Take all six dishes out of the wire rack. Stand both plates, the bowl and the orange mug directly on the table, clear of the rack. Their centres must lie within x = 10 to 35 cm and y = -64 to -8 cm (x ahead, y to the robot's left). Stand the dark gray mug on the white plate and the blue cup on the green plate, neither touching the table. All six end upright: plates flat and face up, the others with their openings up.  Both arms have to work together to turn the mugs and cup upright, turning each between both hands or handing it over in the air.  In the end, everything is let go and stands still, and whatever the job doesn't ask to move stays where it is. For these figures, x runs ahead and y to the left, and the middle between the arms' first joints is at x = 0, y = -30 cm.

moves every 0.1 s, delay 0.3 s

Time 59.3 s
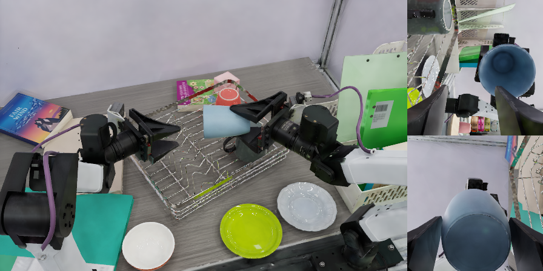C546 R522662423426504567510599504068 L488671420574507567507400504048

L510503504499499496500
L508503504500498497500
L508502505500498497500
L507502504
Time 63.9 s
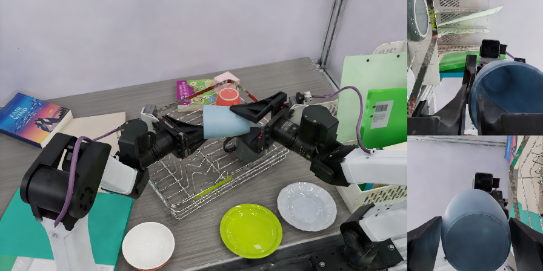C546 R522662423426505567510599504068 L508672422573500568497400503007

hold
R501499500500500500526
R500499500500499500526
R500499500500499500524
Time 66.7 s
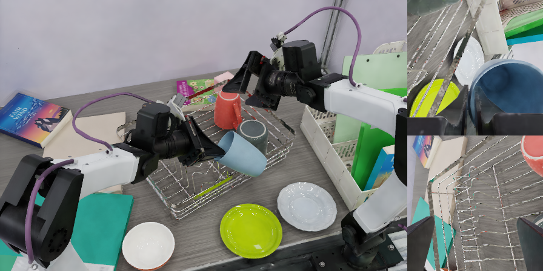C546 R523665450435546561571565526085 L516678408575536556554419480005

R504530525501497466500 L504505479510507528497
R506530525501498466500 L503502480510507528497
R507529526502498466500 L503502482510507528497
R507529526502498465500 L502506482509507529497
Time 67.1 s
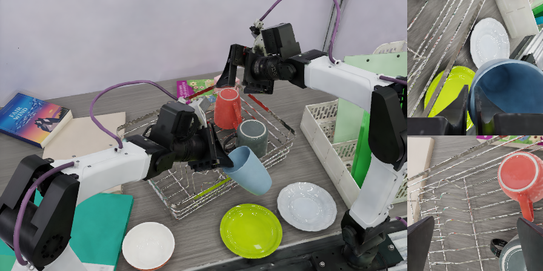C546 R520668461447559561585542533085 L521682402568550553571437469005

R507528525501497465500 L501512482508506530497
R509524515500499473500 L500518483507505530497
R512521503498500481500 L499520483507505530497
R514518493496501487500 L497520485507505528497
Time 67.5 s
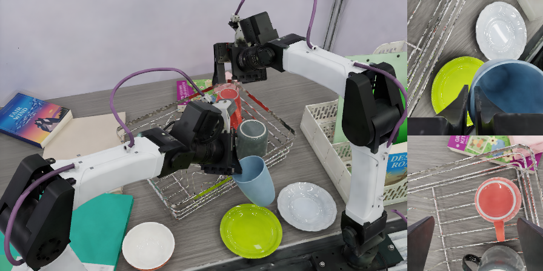C546 R517672474464568564591513539085 L526681395560560553580461455005

R511513492497502491500 L497519487507504526497
R508510493497502493500 L493514493505502519497
R506509494497502495500 L491514497504501513497
R504508494497501496500 L490514500503500509497
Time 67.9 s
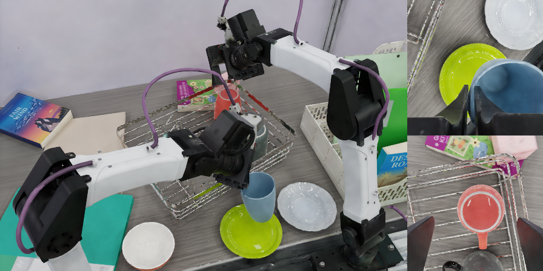C546 R518675476471572563592502540085 L529686390549569554583481448005

R502506496498501498500 L491514501502500506497
R501504498 L493517499501500506497
R500503500 L494519497500500505497
R500503500 L495519497500500505497
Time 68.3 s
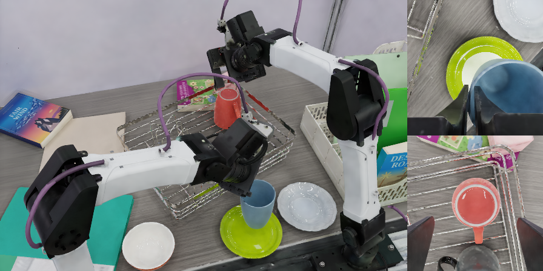C546 R520677474475574562592498539085 L528689389542572556584493446005

R500503500 L495519497501501504497
R500503500 L496518497501501504497
R499503500 L496515497501501503497
R500502500 L496511497501501503497
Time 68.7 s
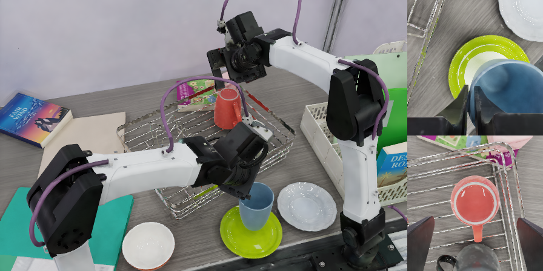C546 R520677474475574562592498539085 L528692389541573556584494446005

R500503500 L496508497
R500502500 L496508497500500503497
R499502500 L495508497500500503497
R500503500 L495508497500500503497
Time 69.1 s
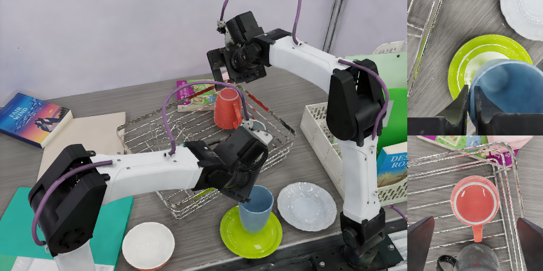C546 R520677474475574562592498539085 L528694389541572556584495446005

R500502500 L495508497500500503497
L496505498
L498502500
hold
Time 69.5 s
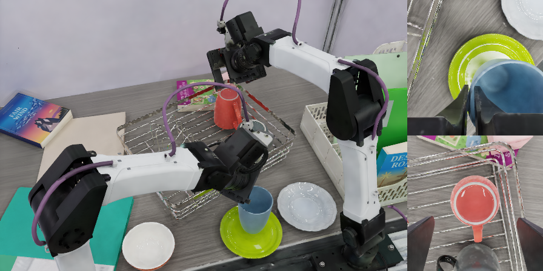C546 R520677474476574562592498539085 L527695389540573556584496446005

hold
hold
hold
R499505502 L500505499
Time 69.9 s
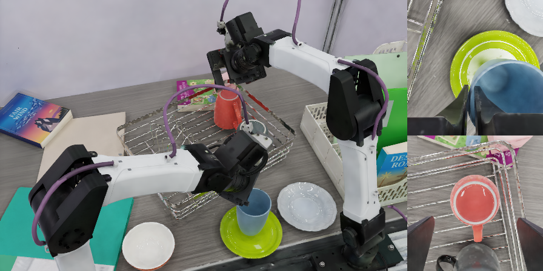C546 R520678474476574562592498539085 L527696388539573556584497446005

R499510503 L501509499
R498520506 L501513499
R498527508 L502514500
R497530511 L503511500
R496528511 L503507501
R495521512 L504504501
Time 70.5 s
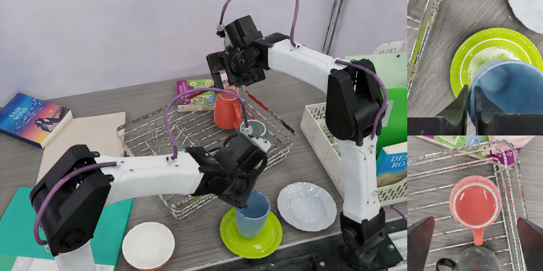C546 R519683475476575562592498539085 L526700388538574556584498445005

R496511510 L503503501
R497507509 L502502501
R498506508 L501502500
R499508507 L501502499
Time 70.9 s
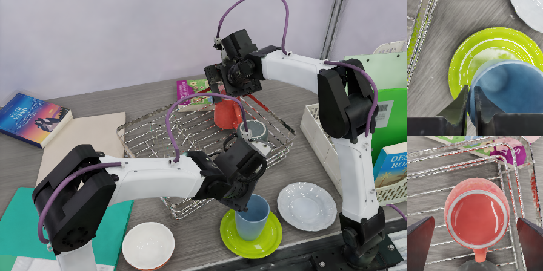C546 R518692476476576561592498539085 L527701388539573556584497445005

R499510506 L500503499
R500510505 L501502499
R500509505 L500502499
R500507506 L500502499
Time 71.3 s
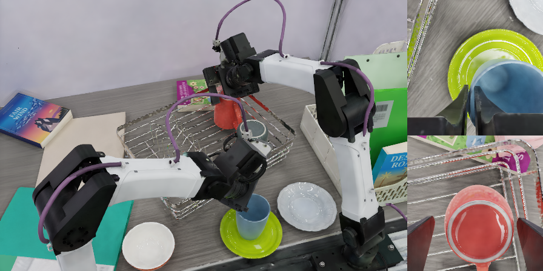C546 R517694478475575562592498539085 L527701388539573556584497445005

R501505505 L500503499
R501503504 L500502499
R502501503 L499502499
R502501502 L499502499
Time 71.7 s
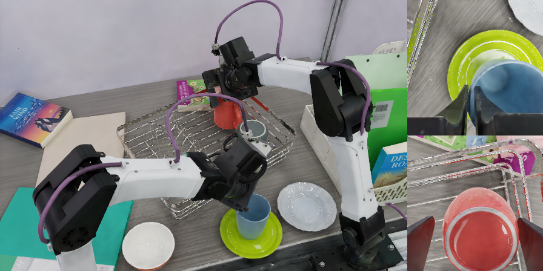C546 R517697479475575562592498539085 L527701388539573556584497445005

R502501502 L499502499
R502501502 L499502499
R502501502 L499502499
R503501502 L499502499
R502500501 L499502499
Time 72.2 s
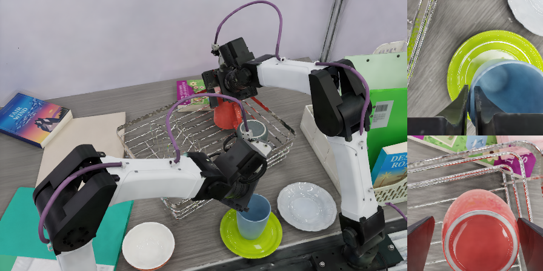C546 R516697479475574562592498539085 L527701388539573556584497445005

L499502499
L499502499
L499502499
L499502499
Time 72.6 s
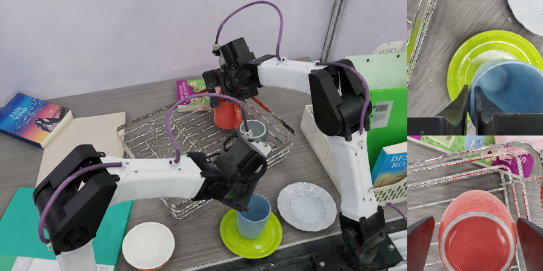C546 R517698479475574562592499539085 L527701388539573556584497445005

L499502499
R500499500500501499460 L499502499499500501527
R500499500500501499460 L499502499499500501527
R499499499500500500460 L499501499499500501523
R499499500500500500460 L500495500
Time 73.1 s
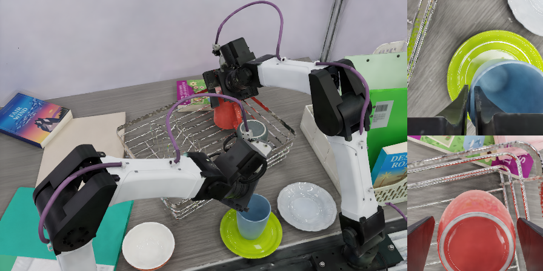C546 R517698480476574562592498539076 L527702388539573556584497445007

R500499500500501500460 L502490502
L503490502501500497500
L503490502501500497500
R501486501 L502474502501500497500
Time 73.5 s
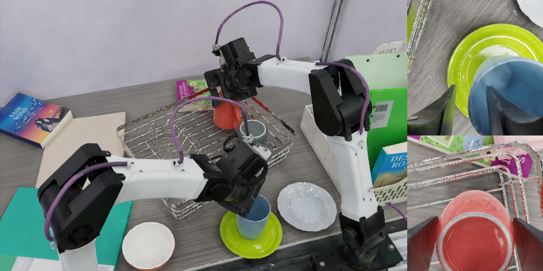C546 R517698480475574562592498539076 L526705388537575555584499445030

R501473500 L502457502
R500459500499501503490 L501451504501499495500
R499445502500502507490 L500451507501498491500
R497436504501502511490 L494463507499498491500
R497446503502502510490 L493478504498498494500
R499444501501502512490 L491484509497497490500
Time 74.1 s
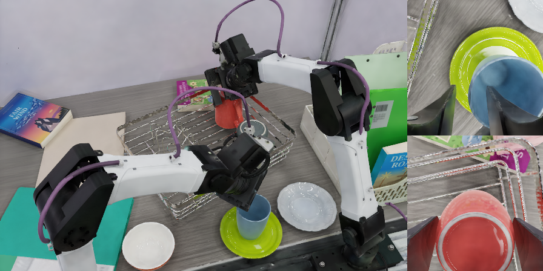C546 R518695479477577560592497539076 L527696388538574555584498445030

R499440498501503513490 L491484511496496486500
R498431497501503515490 L489482514496495482500
R497426491502504520490 L486483516496494478500
R497428483501504524490 L487484517495494475500
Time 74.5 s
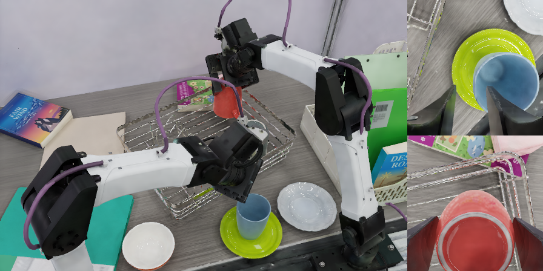C546 R518685479474578557593504537076 L524691389542573554584490447030

R499437471500505528490 L487485518494494472500
R499440464500505531490 L488482520495494470500
R498446460500505533490 L489480520495494468500
R493446463502506536490 L491479519496495468500
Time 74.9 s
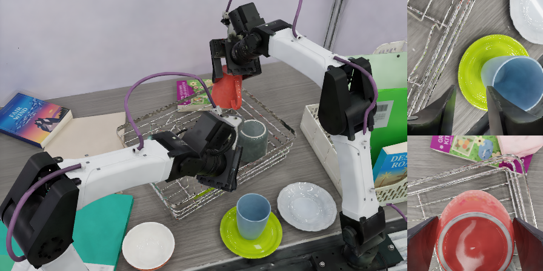C546 R517675478467575557593516533076 L518689393548570553586475455030

R490447467503506537490 L491477519496495468518
R490448468503506538490 L491476519497496468518
R490447469503506539490 L490475519497496468514
R490447469504506539490 L489474518498496468500
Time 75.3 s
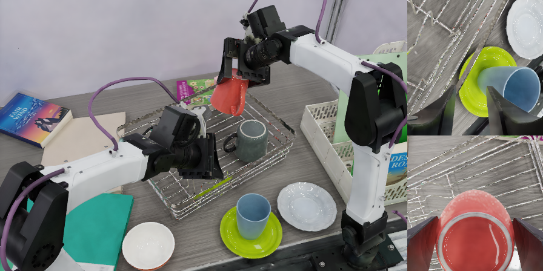C546 R521669463454570554588542522076 L510687400559560554580449470035

R490447468504506539490 L489473518498496468500
R490448467504506539490 L488472518498496468500
R490450467504505539490 L487472518499496468500
R491452466504505539490 L485474519499496468500
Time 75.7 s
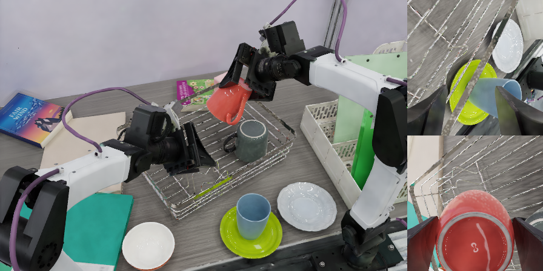C546 R521666453443561555578562512076 L505685405566550556569430481048

R490457465504504539490 L485478518498496469500
R489460463504504540490 L484481518497496470500
R490467463504504540490 L484481518497496471500
R492470465505505539490 L484480517498496472500
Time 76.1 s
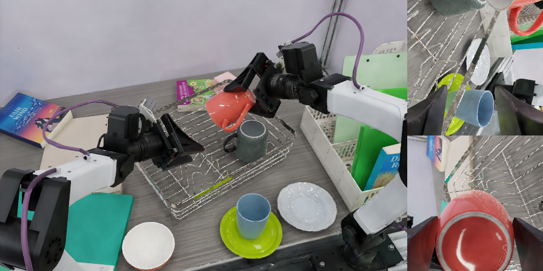C546 R523664443435547559559580502076 L499679411572533561548413490048

R494466478507505532490 L489481512500498479500
R496464483508505530490 L491483509501499482500
R497461488509505529490 L493484507501499484500
R499465485508505527490 L492488507501499486500
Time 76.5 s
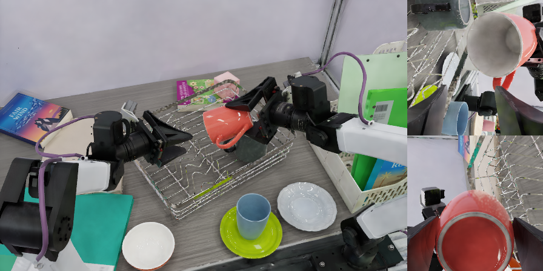C546 R522670429427532560535593493076 L493676418573518566522402502048

R499468485508504525490 L491493506500498488500
R499464490508503522490 L493494504501499491500
R500460496510503519490 L498494503502499493500
R501459499510502515490 L502496503502500494500
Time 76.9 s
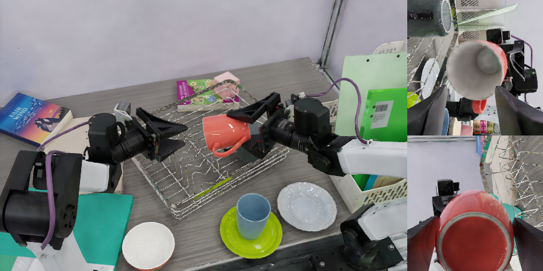C546 R522672425426523563522597491076 L492672420573510567510401503048

R500461499510501513490 L505498503501500495500
R500465498509500511490 L506500504501499495500
R500467497508500511490 L508500503501499495500
R500468497508500511490 L509499503501498495500
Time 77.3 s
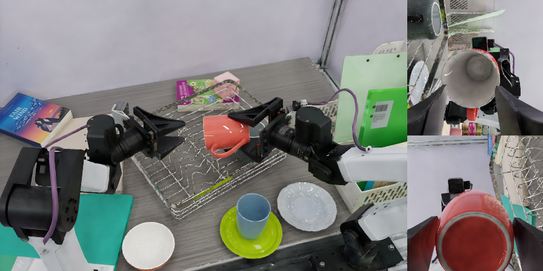C546 R522671424426517566515599491076 L492670421573505568502400504048

R500470497508500510490 L505499503502498497500
R500476498506500508490 L502500502502498498500
R500485499504500505490 L499501502
R500494500 L499502501
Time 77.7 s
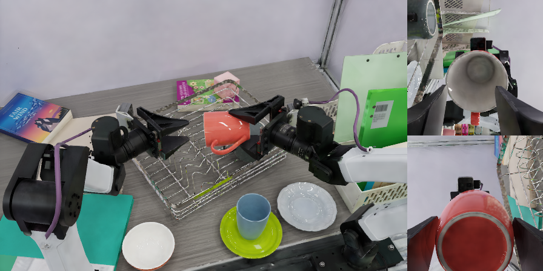C546 R522667424426512566510599494076 L494670421573503568499400506048

L500503501
L500503501
R500503500 L500503501
R500504500
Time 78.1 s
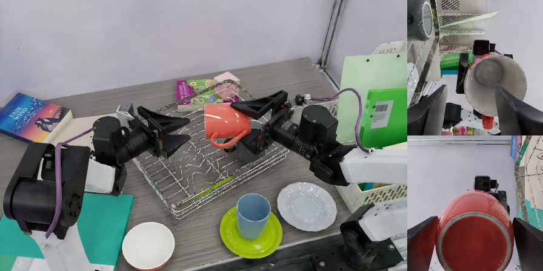C546 R522662424425504567504600499076 L494669422573502569497400505048

R499504500
R500503500
R500503500
R500503501
